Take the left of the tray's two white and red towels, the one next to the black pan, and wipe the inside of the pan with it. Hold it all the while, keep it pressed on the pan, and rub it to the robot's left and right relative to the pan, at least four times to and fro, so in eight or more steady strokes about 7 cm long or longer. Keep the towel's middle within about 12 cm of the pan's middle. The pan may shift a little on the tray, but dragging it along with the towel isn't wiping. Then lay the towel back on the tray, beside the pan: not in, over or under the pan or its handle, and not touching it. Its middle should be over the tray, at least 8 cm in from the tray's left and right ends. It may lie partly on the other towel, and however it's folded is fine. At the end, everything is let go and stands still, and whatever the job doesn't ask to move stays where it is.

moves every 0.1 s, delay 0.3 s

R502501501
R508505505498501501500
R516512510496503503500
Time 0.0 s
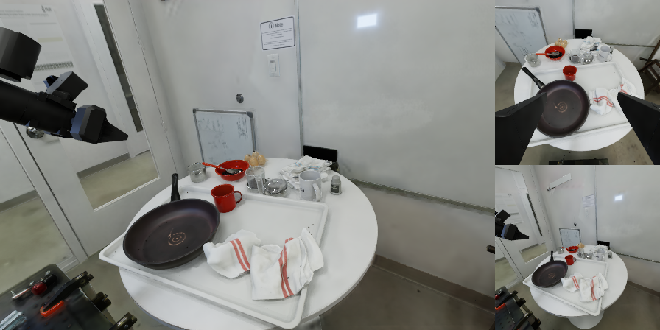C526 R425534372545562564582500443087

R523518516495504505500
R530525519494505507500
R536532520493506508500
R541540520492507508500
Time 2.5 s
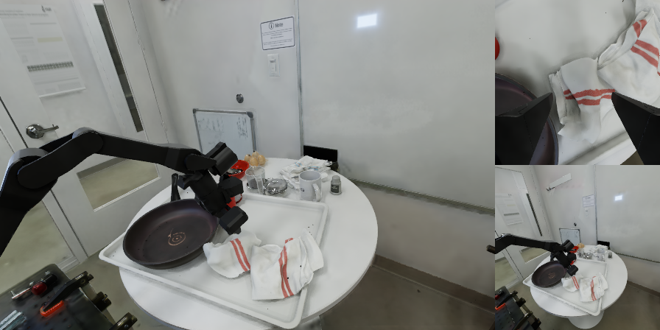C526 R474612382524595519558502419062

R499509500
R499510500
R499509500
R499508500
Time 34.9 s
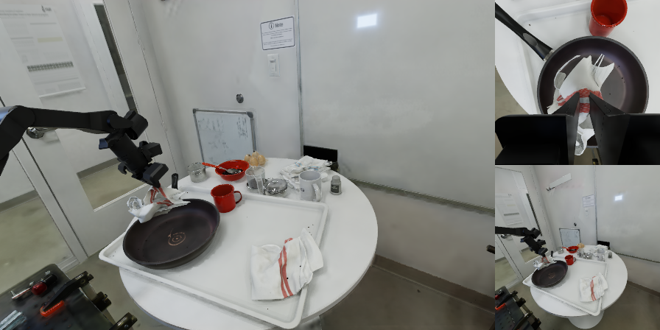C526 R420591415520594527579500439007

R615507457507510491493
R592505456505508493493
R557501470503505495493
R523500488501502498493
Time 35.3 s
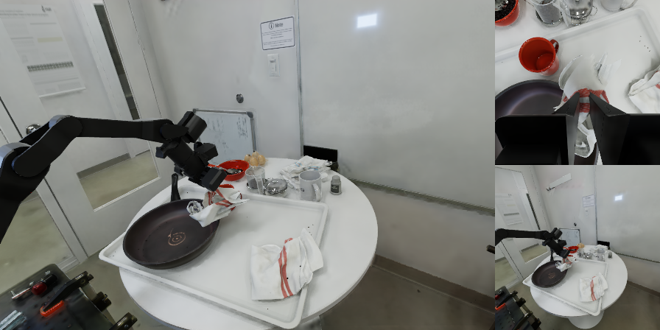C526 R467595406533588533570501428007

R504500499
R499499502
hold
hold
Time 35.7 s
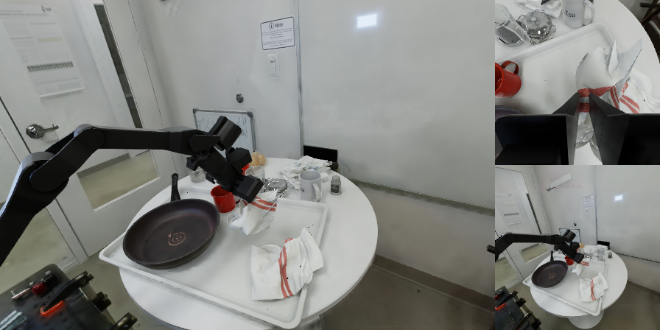C526 R487596396540585534565500424007

hold
hold
R501506501
R503512503
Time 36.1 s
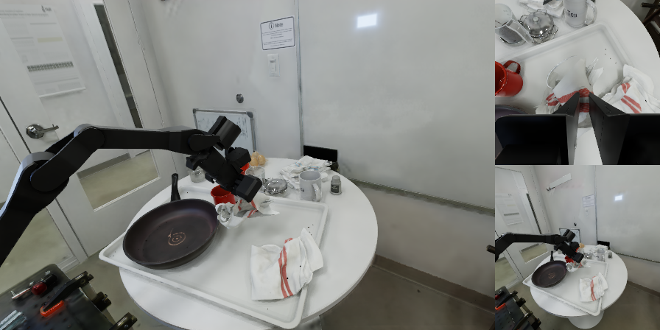C526 R487596396540585534566500425007

R504514504
R504514504
R504513504
R504511503
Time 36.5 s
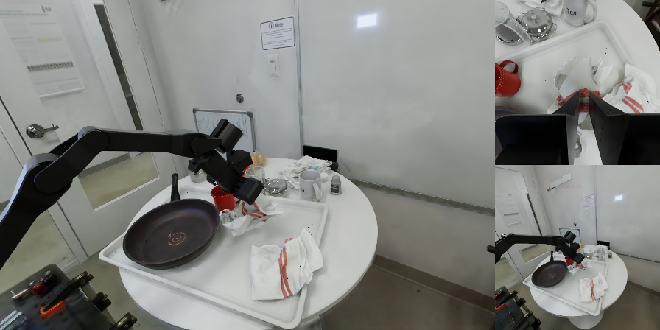C526 R488600396540585534565500424007

R504513503
R504513503
R503512504
R503512504
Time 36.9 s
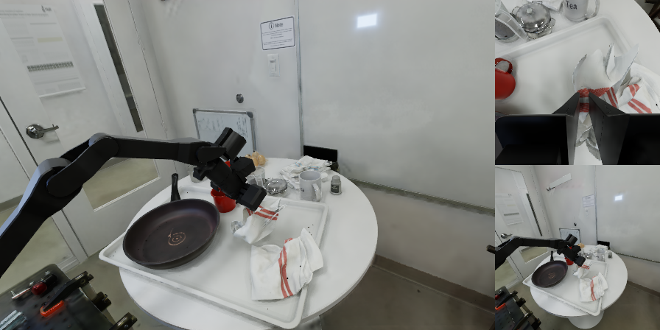C526 R489605398539585534565500424007

R504509503
R502509503
R502508503
R502506502
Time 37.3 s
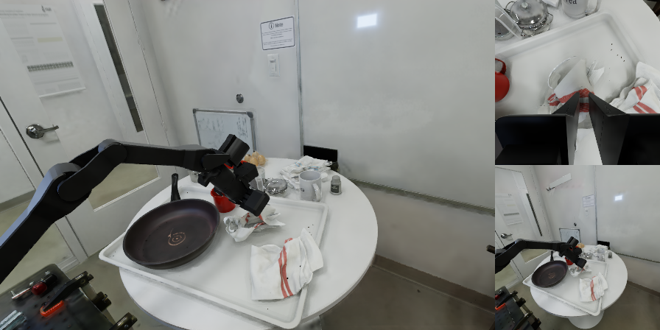C526 R490610399540585534565500424007

R502506502
R501505503
R502506502
R502505502
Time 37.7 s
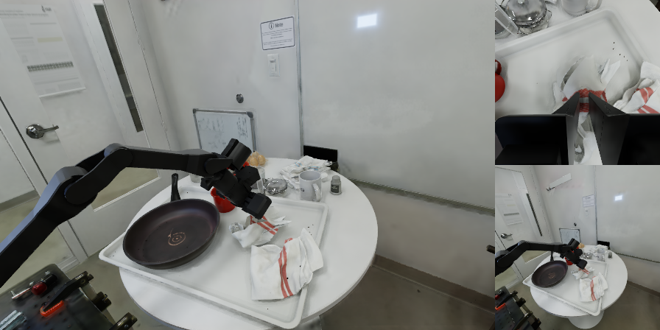C526 R491613400540585534565500424007

R502504501
R501504501
R500505502
R500506502
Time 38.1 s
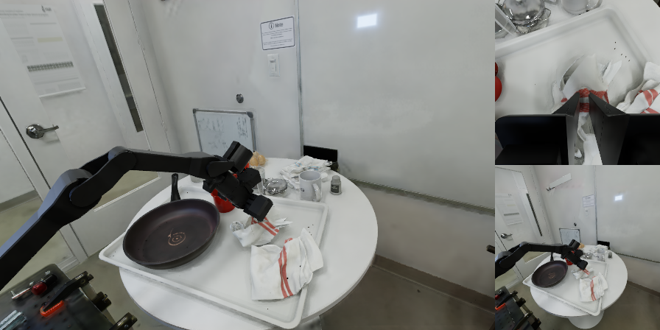C526 R492615400540585534565500424007

R501507501
R500507500
R500507500
R500508500
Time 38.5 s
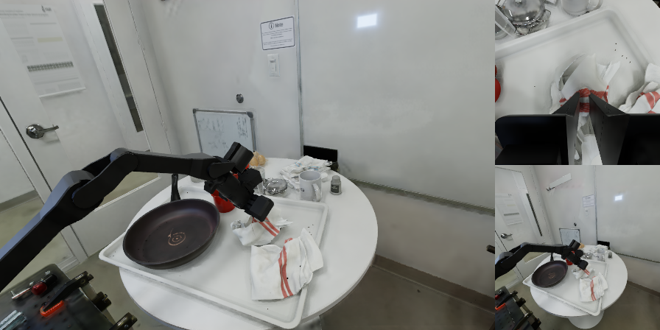C526 R493616401540585535566500424007

R500508500
R500509500
R501503501
hold
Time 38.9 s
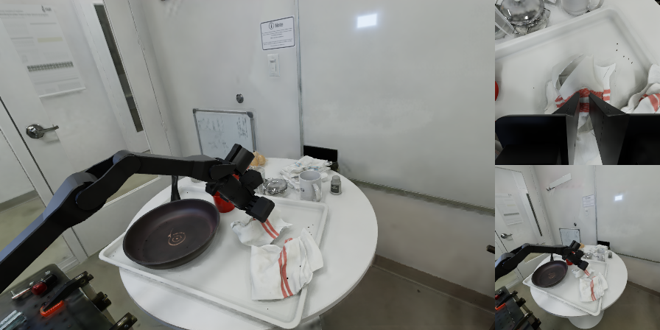C526 R493618401540585535566500425007

hold
hold
hold
hold
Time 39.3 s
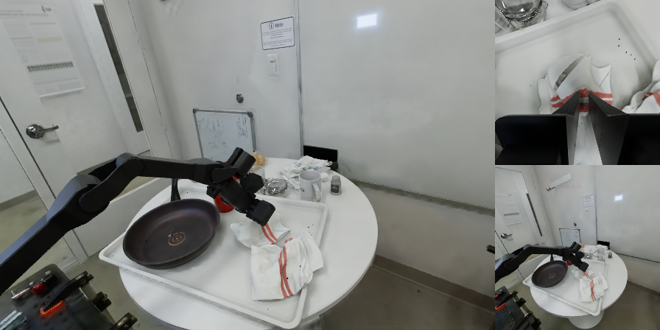C526 R493620401540585534565500424007

R499500500500500500540
R499499501500500500540
R500501500500500500540
R501499501500500499520
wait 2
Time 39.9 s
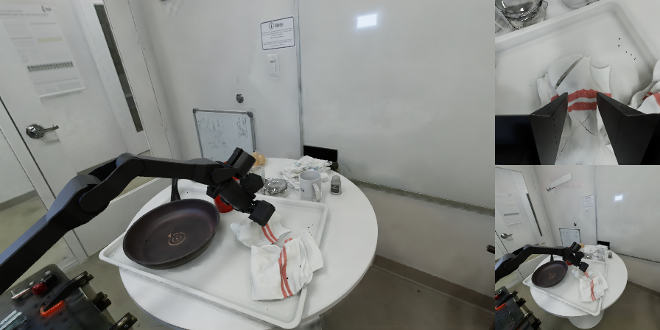C526 R493620401540585534565500424044

hold
hold
R499494499
R499488498
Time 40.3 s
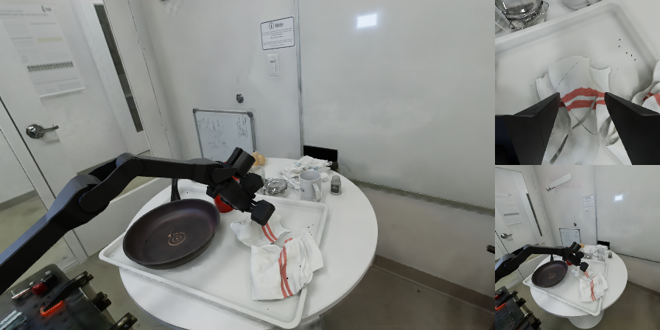C526 R493620401540585534566500425055

R498485497
R499484498
R498485498
R499484498
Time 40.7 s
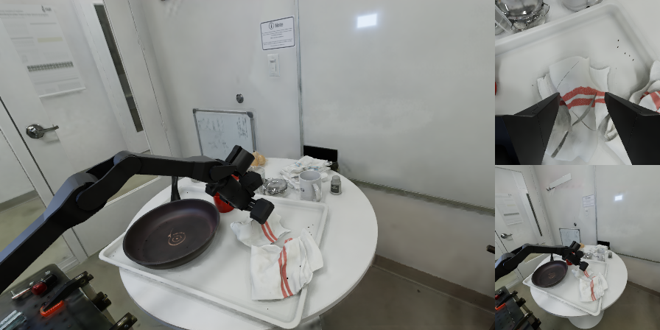C526 R493617401540585534566500424055

R499484498
R499484498
R499484498
R499483498
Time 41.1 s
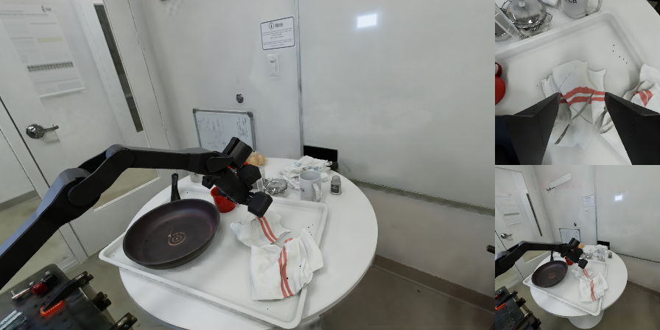C526 R492611400540585534565500424055

R499484498
R499484498
R499485498
R499490499
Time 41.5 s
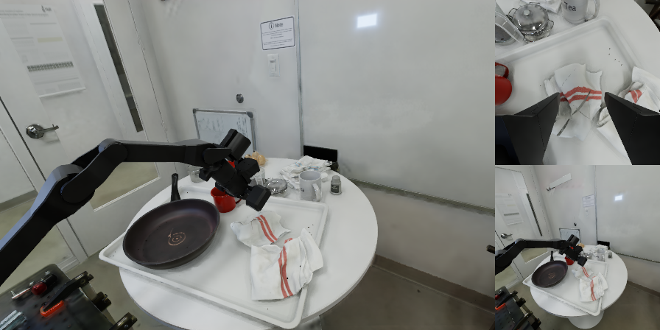C526 R492606399540585534565500424055

R500496500
hold
hold
hold
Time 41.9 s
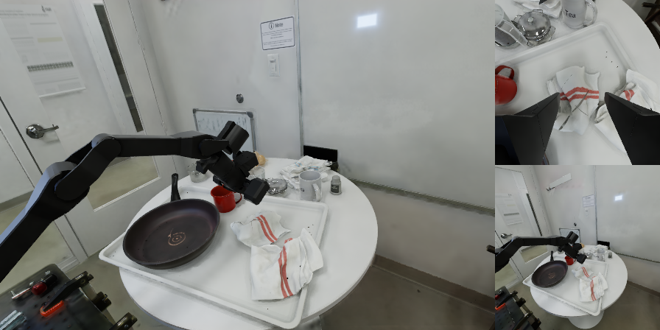C526 R491601399540585534565500424055

hold
hold
hold
hold
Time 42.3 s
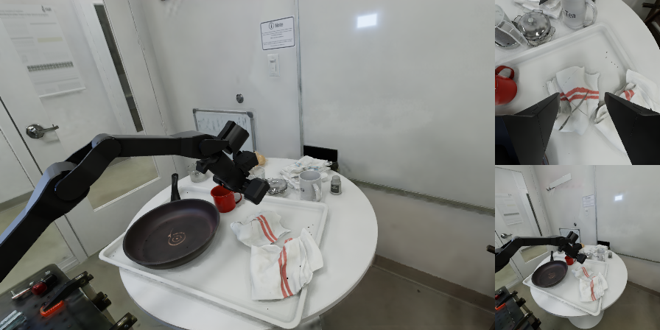C526 R491601399540585534565500424055

hold
hold
hold
hold
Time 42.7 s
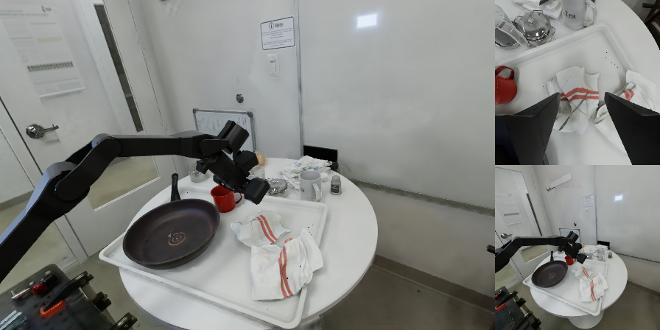C526 R491601399540585534565499424055

hold
hold
hold
hold
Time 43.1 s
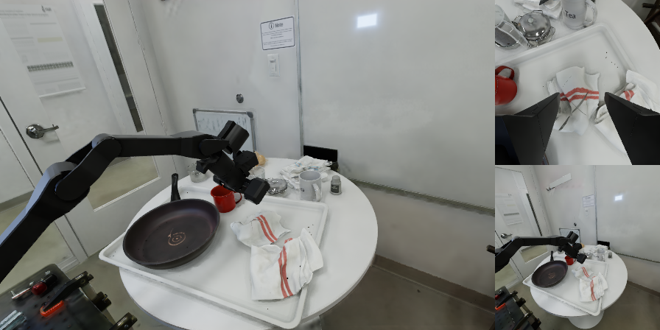C526 R491601399540585534565499424055

done
